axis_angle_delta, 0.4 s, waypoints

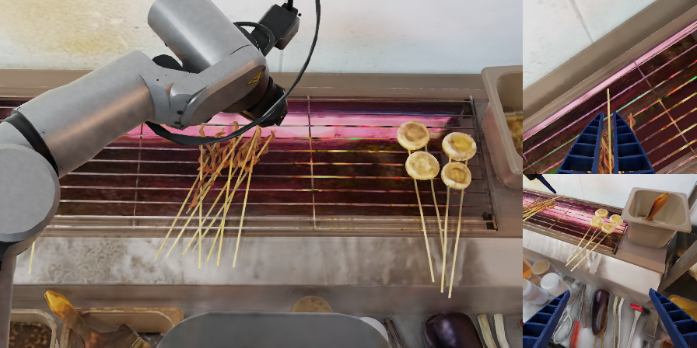R 243 -411 290, 74 33 -59, 40 -92 -1, 102. L 559 -29 221, 34 -21 -92, -52 -85 0, 12. Camera 16 -4 1043, 47 -4 -88, -1 -100 4

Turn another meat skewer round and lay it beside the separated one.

left position: 0.1 0.0 -2.5; rotation: -0.23 -0.17 0.96 0.2; gripper: 1.2
